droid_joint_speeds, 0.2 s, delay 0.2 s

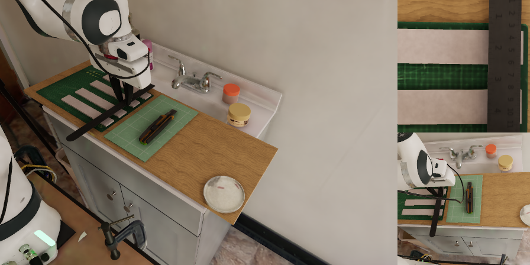R joints -7 -5 18 -154 -2 149 60, 394 74 47, 1 -1 -100, -3 -100 1, 26. Camera -36 -420 533, 63 34 -70, 53 -85 7

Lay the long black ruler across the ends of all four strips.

[-0.01, 0.02, 0.00, -0.01, -0.01, 0.03, 0.01, 0.82]
